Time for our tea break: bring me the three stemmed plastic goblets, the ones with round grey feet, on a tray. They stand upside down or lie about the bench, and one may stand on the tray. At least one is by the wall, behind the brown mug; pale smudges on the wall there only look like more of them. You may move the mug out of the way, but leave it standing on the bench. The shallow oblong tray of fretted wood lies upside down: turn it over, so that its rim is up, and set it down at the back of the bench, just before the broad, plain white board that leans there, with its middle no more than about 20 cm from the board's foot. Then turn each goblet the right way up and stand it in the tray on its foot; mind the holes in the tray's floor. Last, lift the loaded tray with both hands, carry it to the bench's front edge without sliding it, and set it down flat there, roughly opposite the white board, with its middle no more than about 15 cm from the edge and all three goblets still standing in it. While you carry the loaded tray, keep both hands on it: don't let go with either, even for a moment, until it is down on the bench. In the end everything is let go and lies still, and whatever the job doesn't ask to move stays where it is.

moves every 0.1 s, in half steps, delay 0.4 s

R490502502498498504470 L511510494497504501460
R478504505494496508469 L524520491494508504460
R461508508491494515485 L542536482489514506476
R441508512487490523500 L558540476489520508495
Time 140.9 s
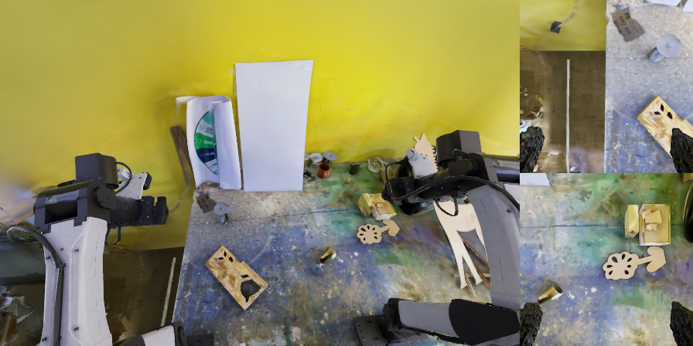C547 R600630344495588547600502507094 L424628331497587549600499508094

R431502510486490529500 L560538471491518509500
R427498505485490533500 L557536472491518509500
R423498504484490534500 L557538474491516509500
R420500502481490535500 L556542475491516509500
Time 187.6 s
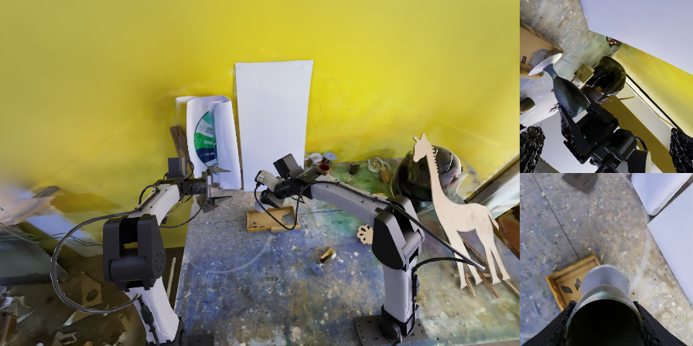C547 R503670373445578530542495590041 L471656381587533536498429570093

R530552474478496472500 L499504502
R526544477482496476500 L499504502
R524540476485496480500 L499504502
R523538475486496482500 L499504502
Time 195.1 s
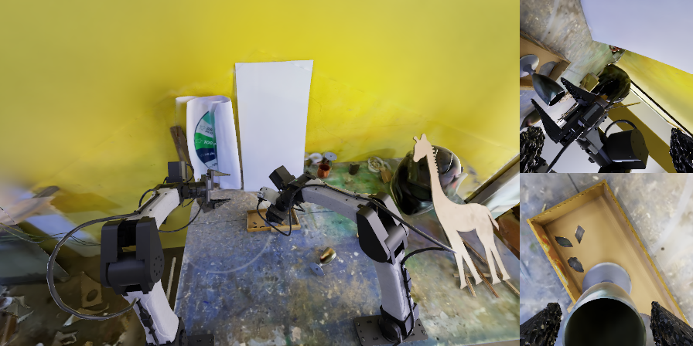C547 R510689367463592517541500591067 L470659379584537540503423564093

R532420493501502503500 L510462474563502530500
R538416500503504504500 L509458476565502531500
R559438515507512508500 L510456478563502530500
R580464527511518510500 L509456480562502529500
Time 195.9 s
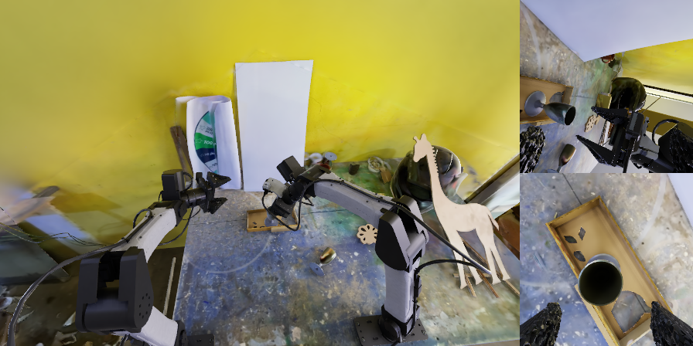C547 R516674366461589523545497589067 L470652372575534557526406522093

R566498566523520522500 L508460479549500523500
R560492575527520524500 L507460481552500522500
R556490579528520524500 L508460479552500522500
R532490559522512519500 L508466484541502517500
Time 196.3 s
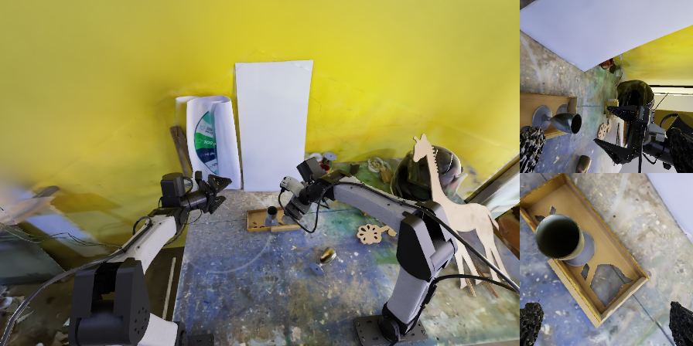C547 R531676369461587530554495584093 L470651370571531562535407507093

R531490561520512518500 L508464484541502517500
R537488568522514519500 L507462481542500518500
R552492577523518522500 L507464475546500519500
R544496562518514517500 L508464479539500516500
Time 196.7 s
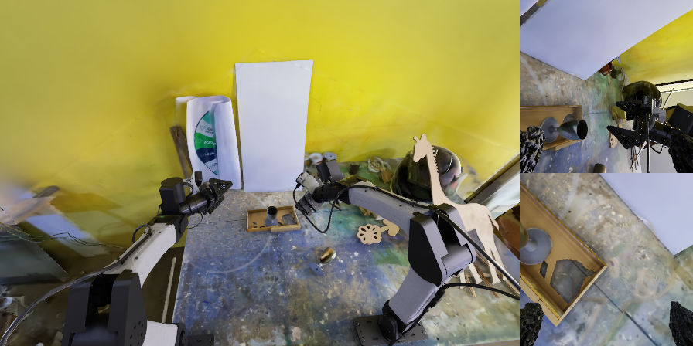C547 R543677377460581543565492575093 L470649368569527567544410492093

R539498563518512517500 L507460481541500517500
R540504565518512517500 L507462481542500518500
R554512574519516520500 L509464476546500519500
R544520562513514515500 L508466479539500516500
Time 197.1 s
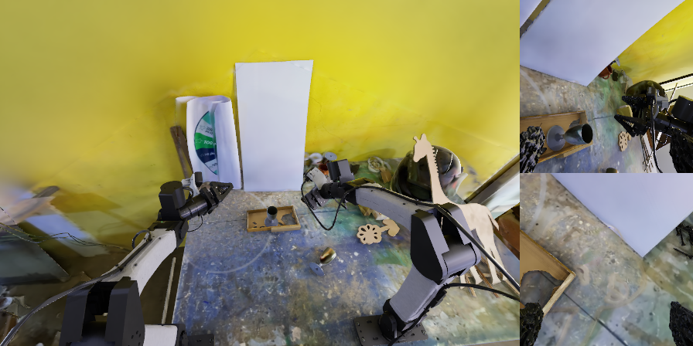C547 R550677385459574554572490568093 L470648367568524570550415481093

R544530562513514515500 L508462479541500517500
R545530565513514515500 L506460478542500518500
R558530574516516518500 L507462475546500519500
R549528561511514514500 L507464477539500516500
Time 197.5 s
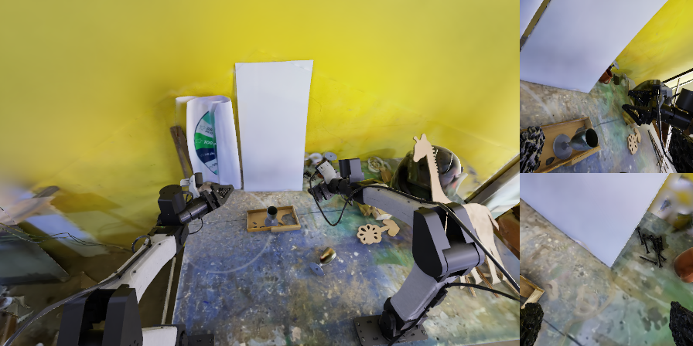C547 R558674393460565564579489561093 L471646365566520572555422471093

R543526564513512515500 L507464477541498517500
R539520572515512516500 L507462477543498516500
R550522586518516517500 L508464473547498518500
R543514573516512514500 L507464477540500514500
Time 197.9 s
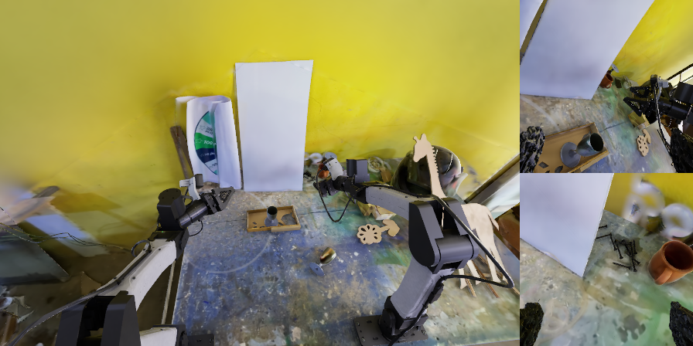C547 R566676401462559572585490552093 L471644364565515574560430461093

R540500580520512514500 L505462476542500515500
R537492590523512513500 L505458476543498516500
R544494604524514514500 L505460471546498519500
R540504580516512512500 L506462474539498516500
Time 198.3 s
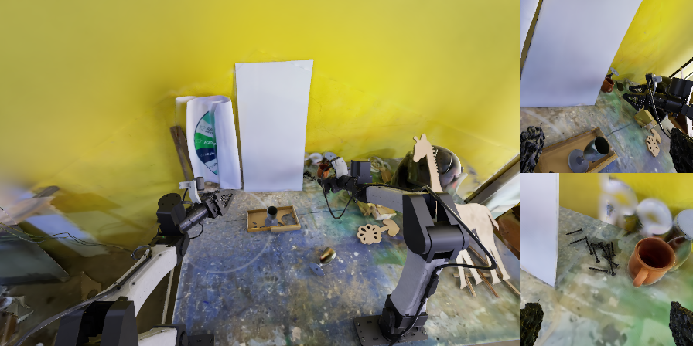C547 R573680408465554577589494545093 L471643362565511575564440453093

R544510576516514512500 L506462474542498515500
R545510583516514512500 L506462472545498517500
R548510591519516511500 L506466469544498519500
R548514580517516510500 L507460466552498522500
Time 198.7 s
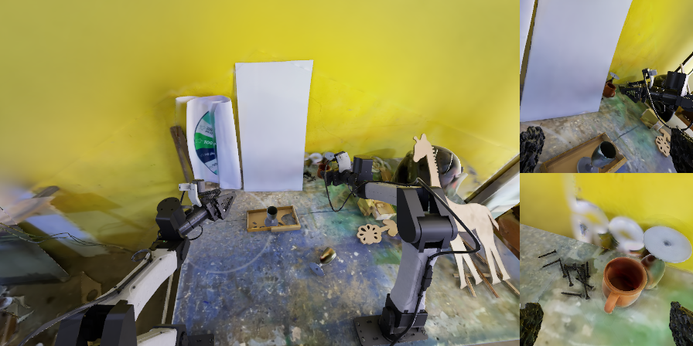C547 R578679419468546583592495538093 L471641360565505576568451445093

R546516566514514509500 L506452463559498525500
R536512550511512505500 L506452459564498528500
R529512538509508504500 L506452459567498527500
R523514526508506502500 L507452457567498527500
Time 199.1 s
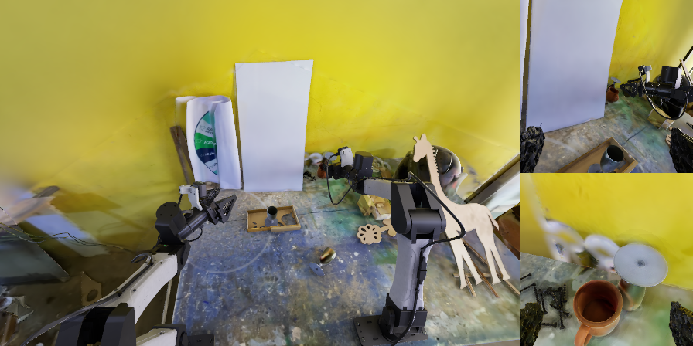C547 R582679429471539587595498532093 L472640358565500576571464440093

R520518523506506501500 L508450455569500528500
R521522521504506500500 L512452459562500527500
R521524521504506500500 L515458463559500525500
R519522516 L519468474544500519500
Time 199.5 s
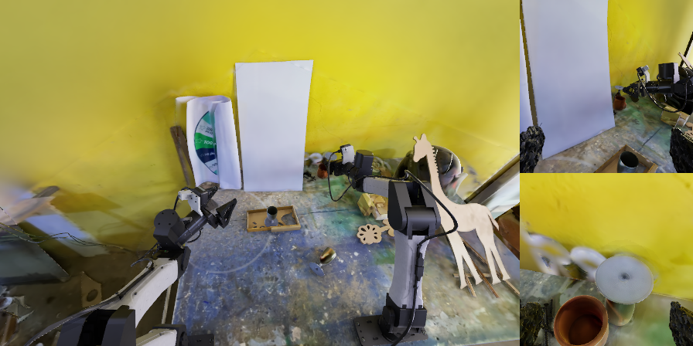C547 R585678434472536589595501530093 L472637355565491575574488434093

R515514509 L524480482532502513500
R508500506 L523486489520502509500
R500490504 L520486494517502506500
R498492504 L515480492514500502500
